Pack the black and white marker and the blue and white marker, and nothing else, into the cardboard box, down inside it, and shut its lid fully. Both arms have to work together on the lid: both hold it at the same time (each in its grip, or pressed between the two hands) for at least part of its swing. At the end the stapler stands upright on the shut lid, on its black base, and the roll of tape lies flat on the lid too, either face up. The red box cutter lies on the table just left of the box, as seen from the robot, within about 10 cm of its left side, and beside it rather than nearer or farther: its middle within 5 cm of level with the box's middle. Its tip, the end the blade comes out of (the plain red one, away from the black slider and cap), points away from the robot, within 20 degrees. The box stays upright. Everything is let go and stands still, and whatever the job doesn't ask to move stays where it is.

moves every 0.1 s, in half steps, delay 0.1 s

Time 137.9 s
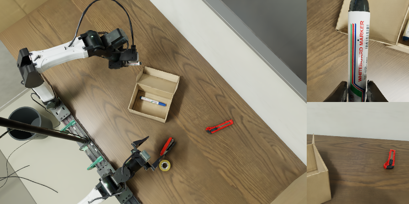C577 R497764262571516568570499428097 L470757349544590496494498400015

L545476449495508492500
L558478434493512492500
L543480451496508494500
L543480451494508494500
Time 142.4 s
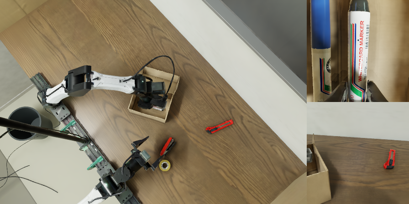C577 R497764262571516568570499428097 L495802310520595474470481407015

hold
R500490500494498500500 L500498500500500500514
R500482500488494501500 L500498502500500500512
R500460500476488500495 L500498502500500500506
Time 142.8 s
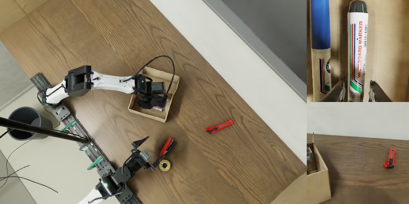C577 R497765262571519568570498428097 L495802310520595474469481407023

R496428502472480494495
R493410508467474490493 L502478502
R489408515463468490495 L502458504
R489418519465468488494 L506428506
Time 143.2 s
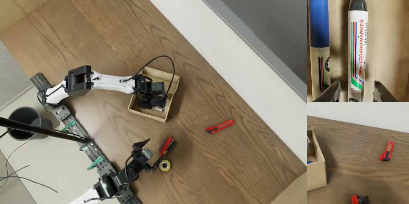C577 R497759259566534567574489433089 L493802310518595474469481407026

R491428521469470488500 L520400507501500492500
R493440520473472488500 L525386508501500488500
R495448520475474490495 L525378510501500486500
R494450524477474489495 L521370513501500484500
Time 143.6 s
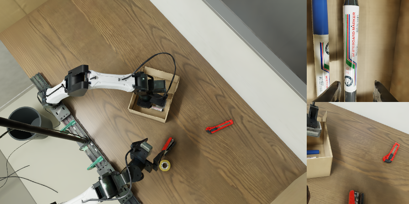C577 R496750261555548568583477449083 L492793310513596474470479407026

R494454526477474489500 L519364515501500482500
R495460520485480489500 L517388513501500482500
R494464524485480491500 L506390528498498472500
R492466529484478493500 L491388543498496466500
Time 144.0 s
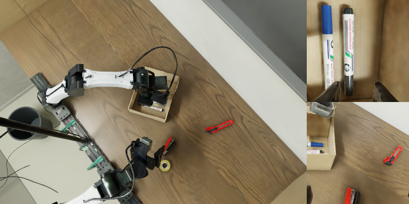C577 R496747263550555567587471460080 L494782310516595473468479407026

R492464535480476493500 L477376554496496462500
R498468524486484493500 L481394541498496470500
R498470526485482491495 L471416544496498470495
R496472530483480491495 L461436551496500468495
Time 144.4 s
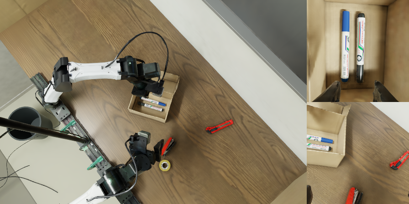C577 R495745267542562566591468473078 L491769318531591472468483407024

R494472538482476493495 L448438561494500466495
R495474540480476493493 L446436570495498460494
R495476542482476493494 L446440566495500458495
R495476542481476491500 L442452562494502462500
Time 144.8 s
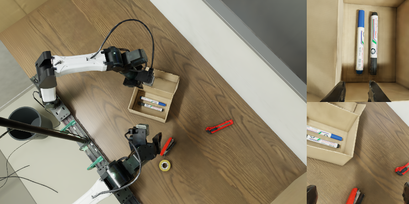C577 R493744272533569564593467487070 L484766328545585471468485406017

R498478530488484493500 L458460539494504472500
R496478534486480493500 L462478537494504468500
R493480543482476493500 L463492540495504460500
R495478544486476493500 L460494533494502464500
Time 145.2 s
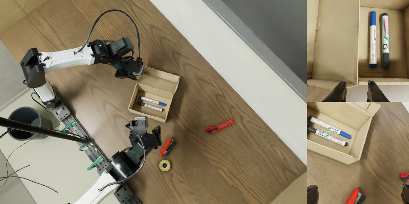C577 R493744277526577559594467502069 L478765337558576469467487407016

R495482544486474493495 L466508526494502464495
R493486545484472495495 L477522516493502458495
R493484545486474495494 L475526510492502466500
R495488540486474495492 L476538500490502473500
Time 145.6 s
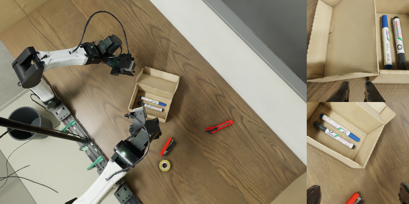C577 R492744284516584552593469520063 L472773344573561468466492406012

R494490536488472495494 L490540497492502468500
R494492538488470495500 L490560495488500471500
R494492530492478497500 L486554495483498487500
R492494531492476499500 L484562493479498489495
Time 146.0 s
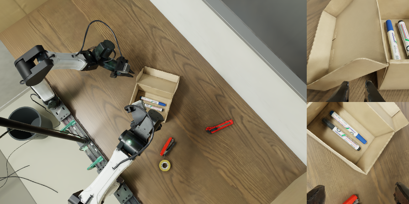C577 R491745288511588546590472533057 L472779344582547468464500407012

R490498533490474499500 L494556498485498479495
R490502537490470501500 L490574497483498481500
R488512539486462503495 L484580493477496489496
R488518539484456505495 L488566497479496489500
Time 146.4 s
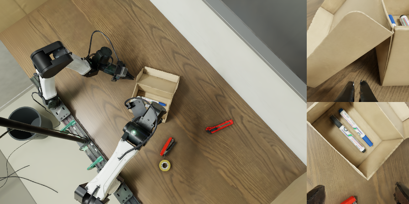C577 R491747291504592539586477546056 L472790344588533467464504407002

R486528539486450505490 L492538501482496495500
R486534533488448507492 L492518501484498503500
R486540525491446509492 L496496504490498501500
R487544523491446511500 L501490508496498498505
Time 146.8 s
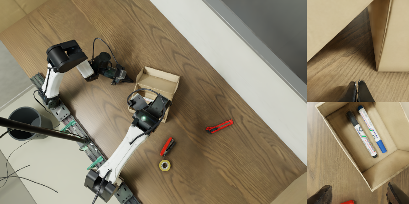C577 R491754294493596527575488565044 L470797343589528465464499407000

R489548519493448512494 L501490510
R493546516495452512500 L501492510
R495532514499462510500 L501492508
R495524514501466508500 L502492506
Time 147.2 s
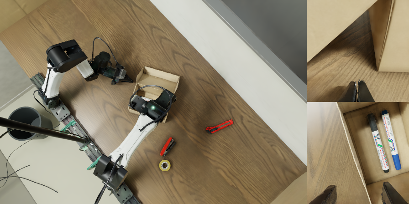C577 R490765296480597514555500583038 L470797343590528465465497406000

R497518512501472508500 L502492504
R499518512501476508500 L502492502
R499516512501480508500 L502492502
R499512512500482506500 L502494502
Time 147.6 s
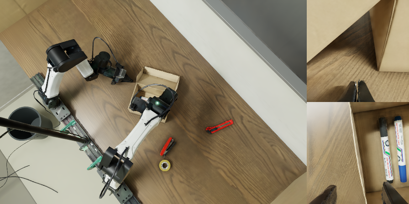C577 R490769296475597508544504590038 L470797344590528465465497406000

R501504512502488504500 L502494502
R501504510502488504495 L502494502
R499508510500488506495 L502494502
R499512510498488506500 L502494502
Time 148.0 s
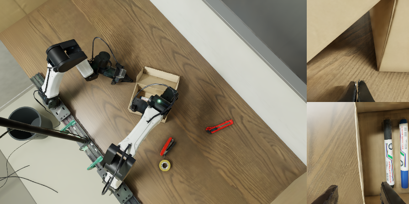C577 R490771297474596506539505592033 L470797344590528465465497406000

R501510510500490506500 L502494502
R501504510502494504500 L502494502
R501498510 L502494502
R501496510
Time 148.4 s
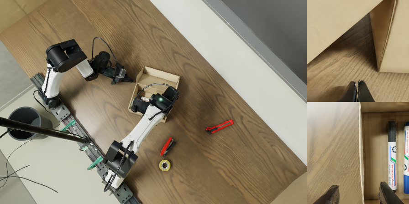C577 R490773297472596504535507593033 L470796344590528466465497406000

R501496510
R501496510
R499498508
R498500504
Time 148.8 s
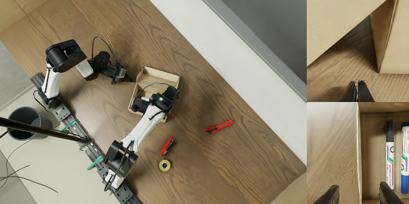C577 R490772298472596504535506594033 L470796344590527466465497406000

hold
hold
hold
hold
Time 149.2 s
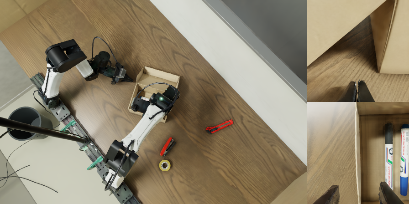C577 R490772298471596505535506594033 L470796344590527466465498406000

hold
R500514498 L516504493
R500528496 L529508486
R498542494 L539508485
R493552486494500502500 L539518481496498504500
R491550485494500504500 L531526484495496508500
R491544485494500504500 L523532486493496508500
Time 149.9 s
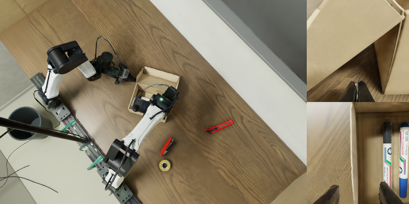C577 R490776299472596506535504594033 L476793343591525466464502407000

R491534485494500502500 L515534489493496510500
R493530486 L511538489493496510500
R493530486 L513534489495498508500
R493534486 L515536487495498510500
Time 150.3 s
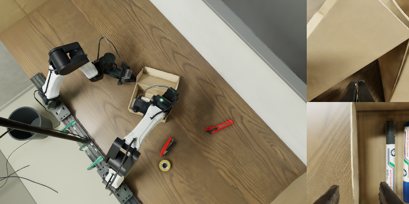C577 R490780299472596506534504594033 L479793342591525466465502406000

R493536484494500502500 L517536487495498510500
R493534484494500502500 L515536487495498510500
R491526485494500502500 L507538490493498510500
R493520484494500502500 L503538490493498510500
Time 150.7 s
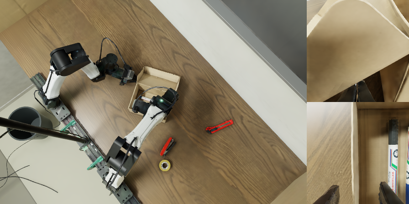C577 R490782299471596506534505594033 L482792341591524466465502406000

R493518486 L501538490493498510500
R493518486 L499536490495498510500
R493518486 L499536490495498510500
R495514490 L499536490495498510500
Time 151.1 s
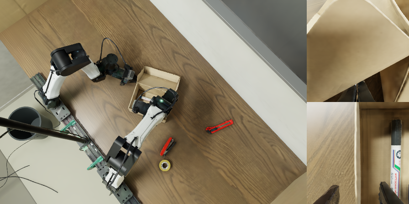C577 R489784298471595505534506594033 L482793341591525466465501406000

R498508494 L499530492495498508500
R500504496 L498518498496498504500
R500504496 L500508500
hold
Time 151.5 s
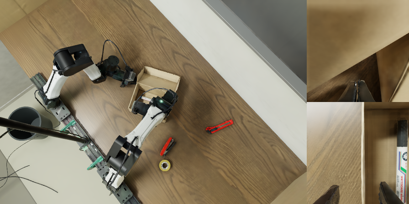C577 R489785297470595504534507594033 L482797340590528467466497406000

hold
hold
hold
R502498502500500500481 L500498500500500500490
R502498506500500500481
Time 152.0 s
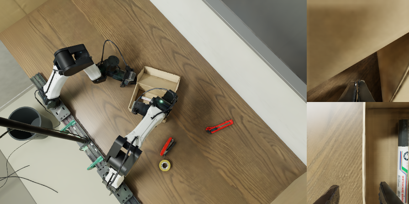C577 R489785297470595503534507594028 L482797340590528467466497406000

R502498506500500500477
R504498506502500500485
R502496506
R502496506
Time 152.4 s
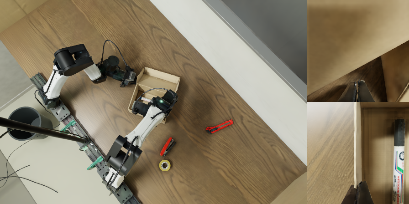C577 R489785297471595504534507594003 L482797340590527467466497406000

R502496506
R502498506 L505488516
R502498506 L510480531
R502496506 L517456553
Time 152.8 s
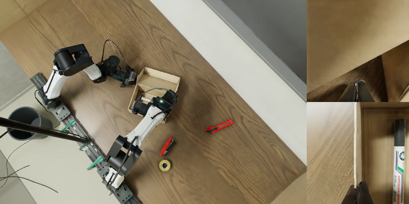C577 R489785297471595504534507594003 L482798341590529466466495406000

R502496506 L522436567505502492500
R502498506 L520424565509504487500
R502498504 L522408557511506485500
L519398553511506485500
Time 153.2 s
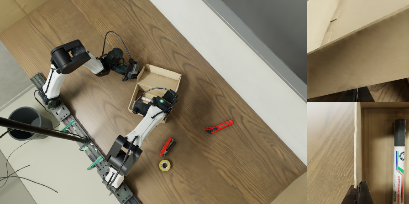C577 R489785297470595504534507594003 L485796349589532466468490406000

L519396547511504483500
L517384539513504483500
L512380529511504485500
L510384523511504485500
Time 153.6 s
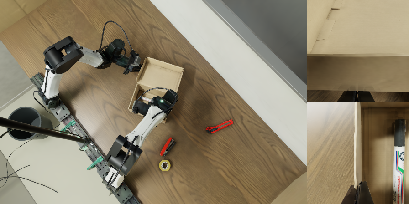C577 R490785297470595504535507593003 L487785355588532466467489406000

L505378508513504483500
L497376492511504485500
L495386486511504485500
L492392474511502485500
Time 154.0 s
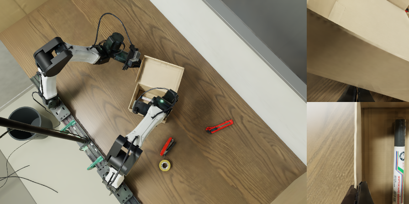C577 R490785298470595504535507594003 L487771356589531466467492406000

L487402459507502490500
L485420453505502492500
L476436439504502494500
L469454430
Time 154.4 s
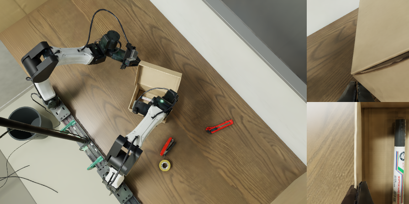C577 R490785298470595504535507594003 L486759350590528467466498406000

L472466436
L474472442
L475482450
L473492480
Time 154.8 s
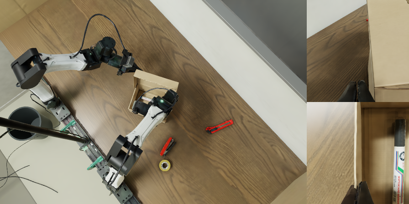C577 R490785298471595504534506594003 L483753339590527466465498406000

L475494514
L458496527
L442494526
R500498500500502500522 L431490516504502500500
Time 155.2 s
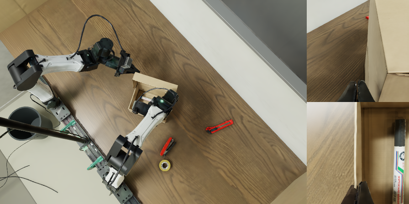C577 R490785298471595504534506594003 L479754342590529468468495405000

R500498500500502500522 L430490505506506502500
R500498500500502500514 L447490481511508511500
L464494464515508521500
R500480500 L481486459522506523500
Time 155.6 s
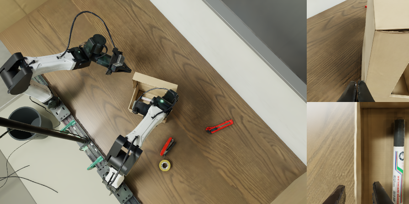C577 R490785298471595504534506594023 L470756341586537466468489406000

R500462500 L498470464529504520500
R506434504510504499500 L503468478529502512500
R513416509520506501500 L503472492524500506500
R512418507522508501500 L502480502518498503500
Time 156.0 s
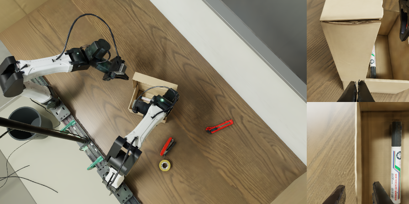C577 R490779298469595506535506594023 L469757333577554467466491406000

R519412511532512502500 L500480504514500499500
R521412511540512503500 L500478504512500495500
R523406513546514505495 L500478504510502493500
R523402515551514507495 L500478502508502493500
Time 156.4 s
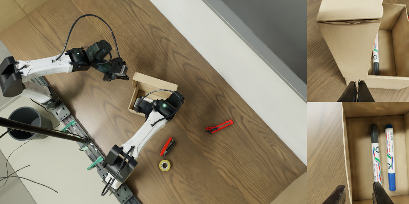C577 R494767299470592524543490590021 L469757333576557469468493406000

R521402519551514507495 L500476502508502493500
R521404517551514509500 L500476500506502494500
R527408518551514511500 L502478500506502494500
R533410520549516513500 L502486500
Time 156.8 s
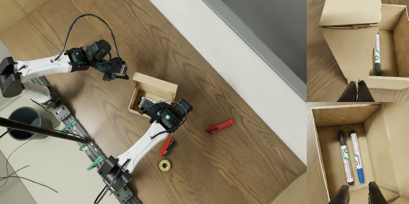C577 R500754302472582550551469580017 L469755333577556470467496406000

R544420523547516517494 L500496500
R552424527545516521494
R539440522533512518500
R546464525525510522500
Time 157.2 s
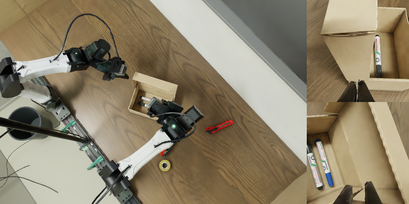C577 R508743306474566570560454566011 L469754333577556471466497406000

R558486530522510527500
R574496531520512529500
R576508527514514537500
R574514527511516543500
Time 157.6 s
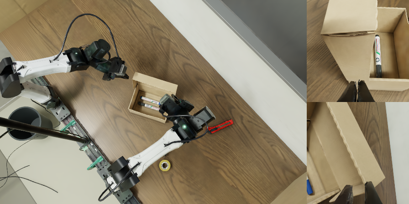C577 R517743311472557577567454558011 L469754333577556471466497406000

R551512521506512536500
R533522512499512540495
R525528510493512543495
R520538507487514545500
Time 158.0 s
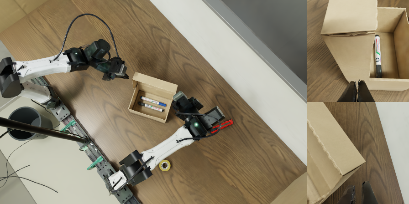C577 R525747315467550580579468552004 L469754333577556471466497406000

R514548501483514545500
R508540497486512537500
R508530497488510531496
R506526496490508529500
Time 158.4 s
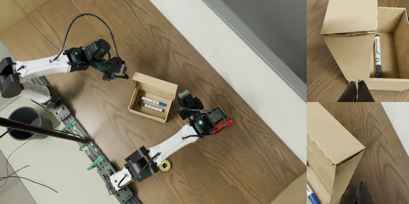C577 R526753315463550578586485550002 L469754333577556471466497406000

R506528496490506525500
R506528498491506523500
R508522497493506518500
R506520498493506518500
